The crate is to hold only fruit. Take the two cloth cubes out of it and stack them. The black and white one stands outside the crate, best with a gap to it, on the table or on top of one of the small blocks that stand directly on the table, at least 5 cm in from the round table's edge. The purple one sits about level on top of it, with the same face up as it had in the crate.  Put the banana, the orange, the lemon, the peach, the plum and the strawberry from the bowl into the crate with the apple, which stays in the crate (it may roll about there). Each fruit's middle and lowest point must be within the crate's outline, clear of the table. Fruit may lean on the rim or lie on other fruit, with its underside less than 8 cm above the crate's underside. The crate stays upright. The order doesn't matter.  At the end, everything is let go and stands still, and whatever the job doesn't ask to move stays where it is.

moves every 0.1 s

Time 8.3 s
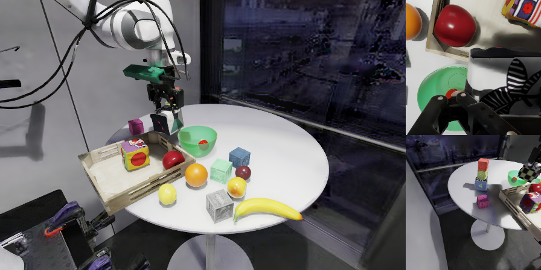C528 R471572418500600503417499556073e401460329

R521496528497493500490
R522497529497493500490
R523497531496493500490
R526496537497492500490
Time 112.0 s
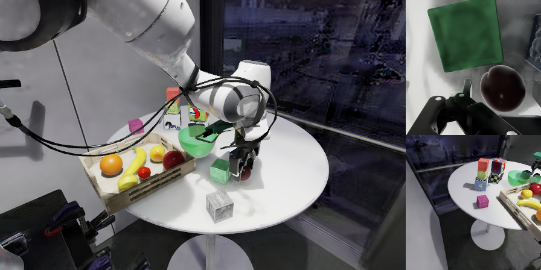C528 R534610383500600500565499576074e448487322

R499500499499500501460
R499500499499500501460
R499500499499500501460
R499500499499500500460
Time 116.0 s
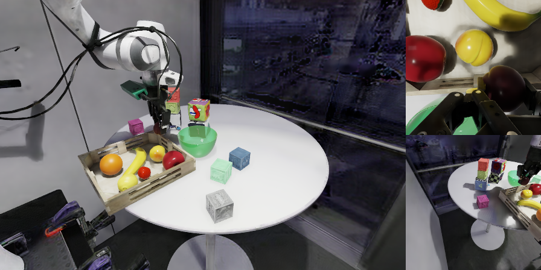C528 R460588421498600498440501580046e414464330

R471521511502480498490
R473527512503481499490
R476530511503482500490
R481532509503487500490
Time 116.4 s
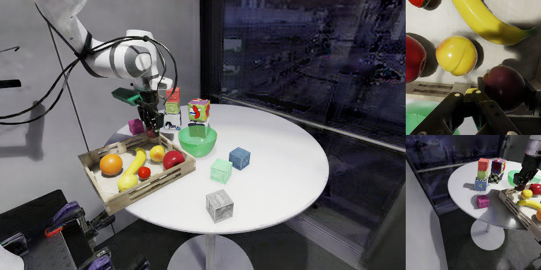C528 R453593424500600497430502571046e415465332

R488531506503491500490
R494528504503495500490
R496524503503497500490
R497519503503499500490
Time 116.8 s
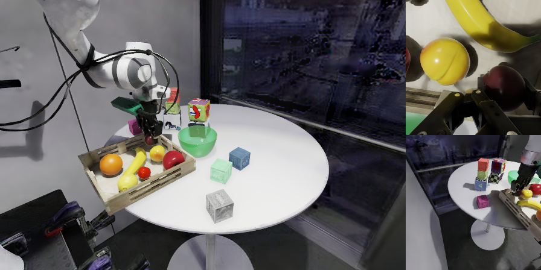C528 R450602425499600498425501566046e420468334

R496515503
R496513503
R497511504
R497511504
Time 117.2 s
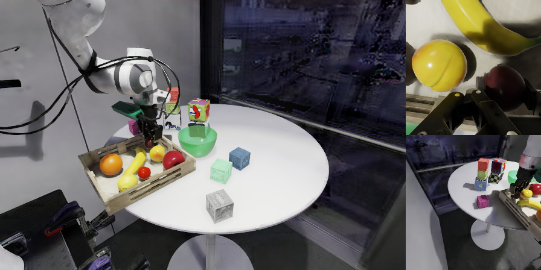C528 R450606426498600498425500566046e422470336

R497511503
R497508503
R498505503
R498502503
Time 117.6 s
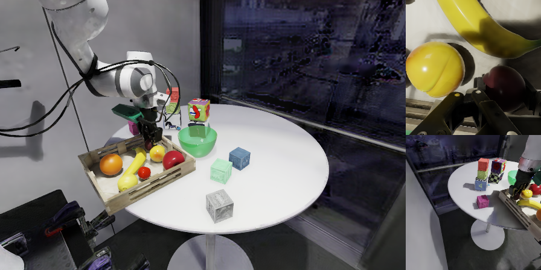C528 R449608426498600498425500566046e423471337

R499501503503499498490
R499500503503499498490
R499500503
hold
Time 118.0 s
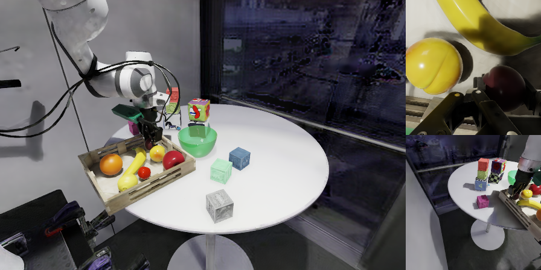C528 R449608427499600499424500565046e423471337

R499500499
R499500498
R500499497
R500498498
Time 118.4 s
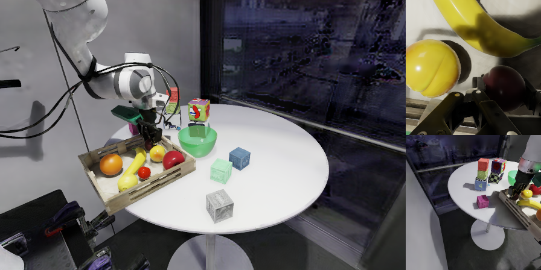C528 R449609427499600500424499565046e423471337

R501497498
R501497498
R501497498
R501498498
hold
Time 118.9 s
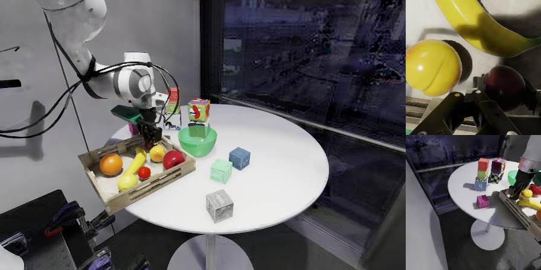C528 R449608427500600500424500565046e423471337

hold
hold
R499500500499500501520
R499500500499500501520
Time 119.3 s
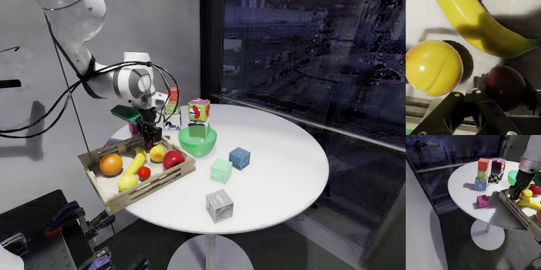C528 R449608426500600500424500565050e422470337

R500500500499500501520
R500500500499500501513
hold
hold
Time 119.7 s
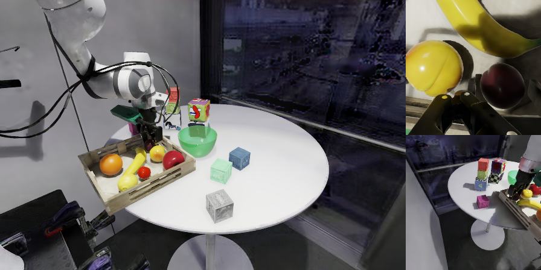C528 R449608426500600500424500565066e422470337

hold
hold
R500500502
R500500503
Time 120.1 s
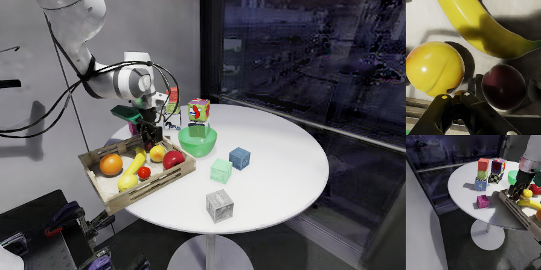C528 R449608426500600499424501565066e422470337

R499500503
R499501502
R498501502
R498501502
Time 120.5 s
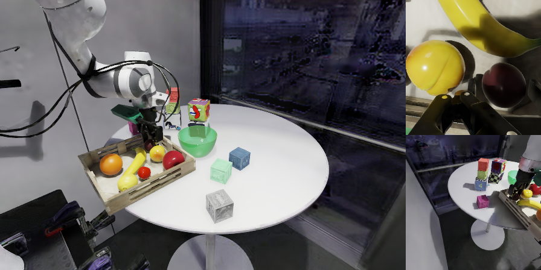C528 R449608426500600499425501566066e422470337

R498501502
R498501502
R499478501
R499454501
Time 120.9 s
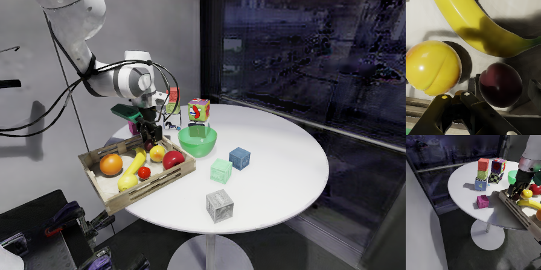C528 R448606427498600500425499566066e421470336

R501431500
R505416496
R506435491500499496500
R505459488499499495500
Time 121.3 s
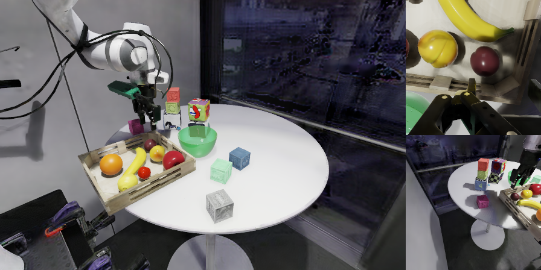C528 R448587430497600501425497566066e412464332

R504483487499500496500
R503497487
R503503488
R504503488
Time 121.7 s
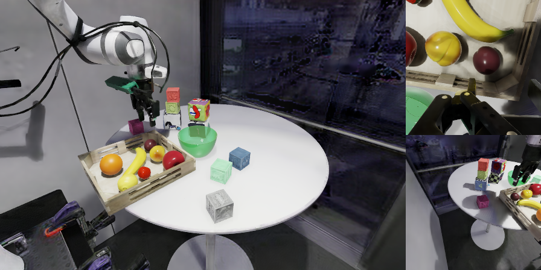C528 R448584428498600500425499566066e409462331

R504501491
R503498495
R501497499
R500497501
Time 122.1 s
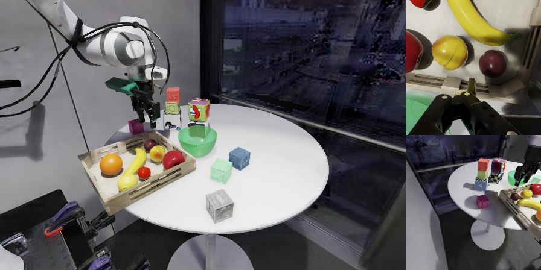C528 R449585426499600499425500566066e408462330

R499498502
hold
hold
hold
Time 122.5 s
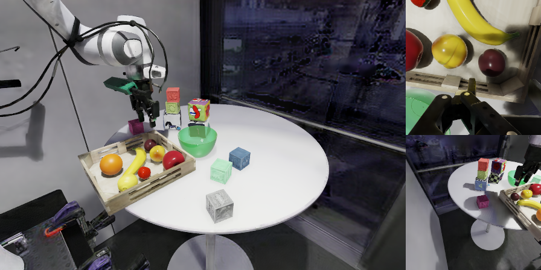C528 R449584426500600500424500566066e407461330

hold
hold
hold
hold
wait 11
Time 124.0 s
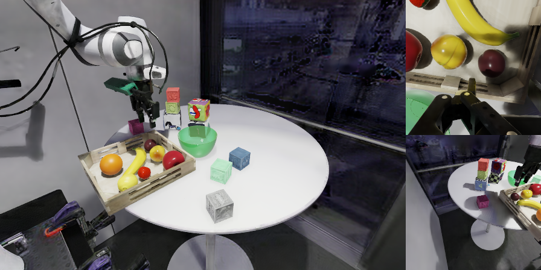C528 R449585426500600500425500566066e407462330

hold
hold
hold
hold
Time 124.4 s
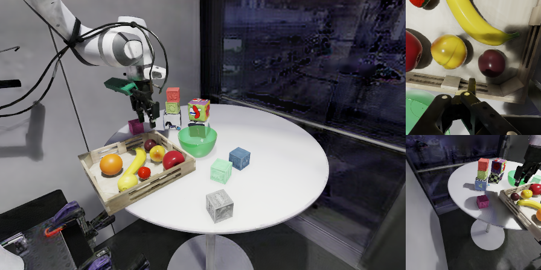C528 R449585426500600500425500566066e407462330

done
